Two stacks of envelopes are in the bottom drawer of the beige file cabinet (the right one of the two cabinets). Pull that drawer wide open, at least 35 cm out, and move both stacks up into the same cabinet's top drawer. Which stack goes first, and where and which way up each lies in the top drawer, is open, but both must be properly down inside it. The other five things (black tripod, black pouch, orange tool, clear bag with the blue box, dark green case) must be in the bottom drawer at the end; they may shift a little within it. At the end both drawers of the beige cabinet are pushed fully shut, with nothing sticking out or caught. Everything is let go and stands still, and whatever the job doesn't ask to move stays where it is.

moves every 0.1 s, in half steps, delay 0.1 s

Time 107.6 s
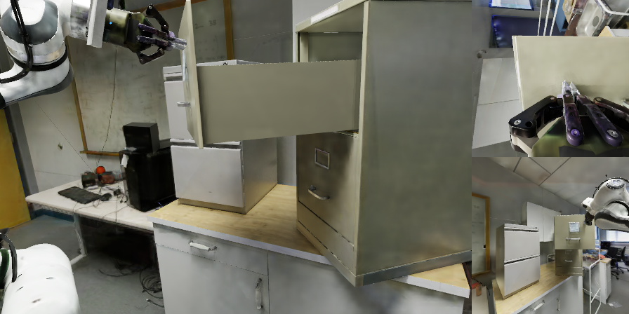C514 R475476427593527525473596495000e356530335

R672512542496504500500
R668512542496504500500
R664514541496504500500
R662514540
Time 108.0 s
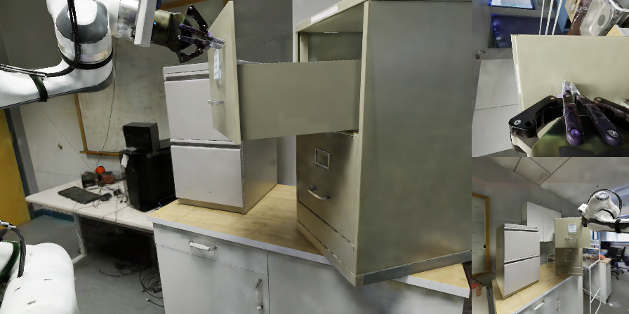C514 R496476433593527525473596495000e365520343

R659514539
R655514537
R651514536
R645512534
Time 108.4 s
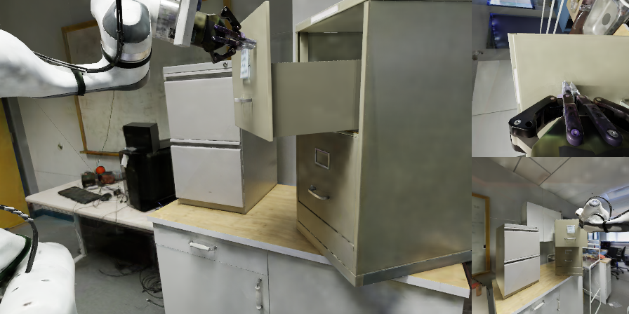C514 R515477438593527524473596494000e377513351

R642512532
R636510530
R634510530
R629510527
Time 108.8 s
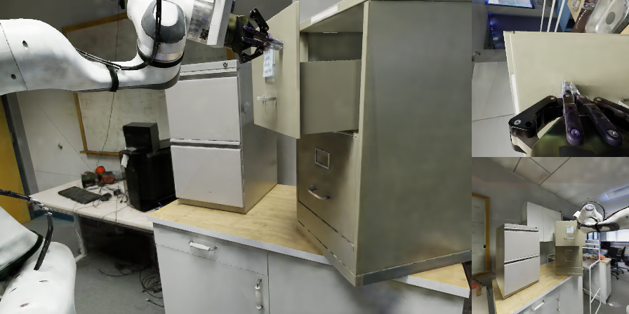C514 R531478442593528524473596494000e389508358

R627510527
R623508525
R621508525
R617506523
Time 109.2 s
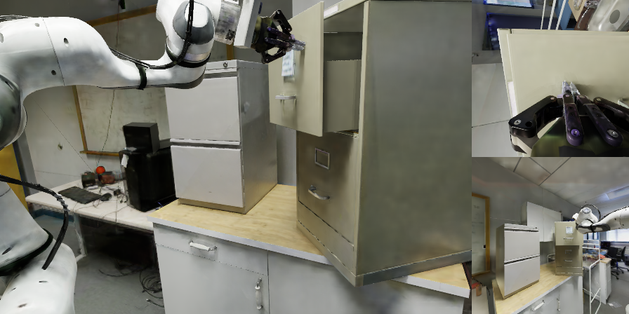C514 R545479446593528524472596495000e401506364

R614506522
R610506520495502496500
R606506519493500495500
R597504515493500495500
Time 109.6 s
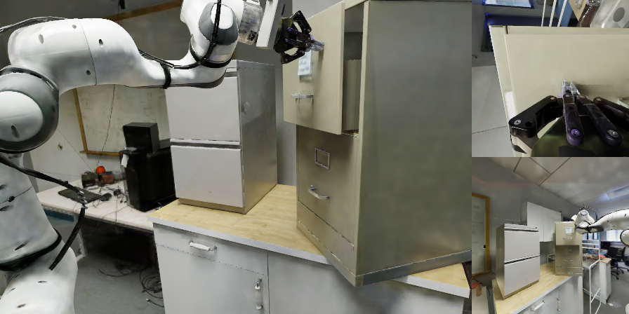C514 R558479449593528523472596496000e412507369

R587504514493500497500
R572502508493500497500
R560502506493500497500
R548502503493500497500
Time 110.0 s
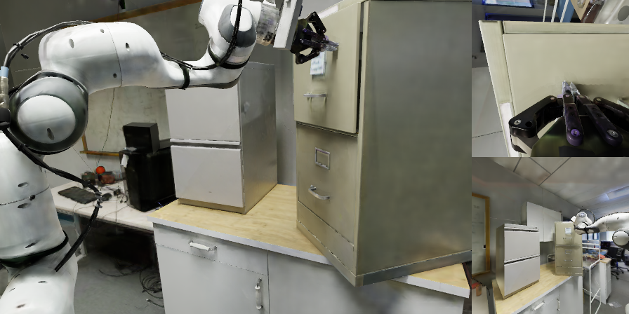C514 R567479451593528523472596496000e421508373

R539504500493500497500
R534504500493500497500
R530504499493500497500
R534504500493500497500
